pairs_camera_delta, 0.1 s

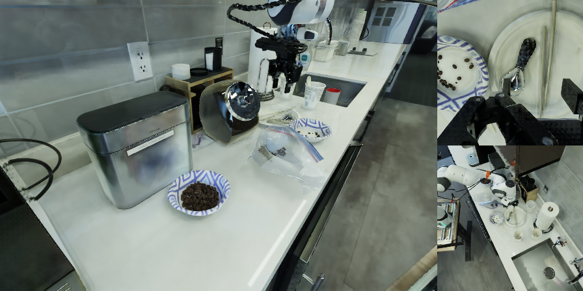R 240 -219 808, 0 84 55, -51 -47 72, 62. Camera 412, 0 -83 -55

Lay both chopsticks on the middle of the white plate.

position x=+1 y=+0 z=+1 rotation rx=+0.2 ry=+0.0 rz=+0.1 grip=-1
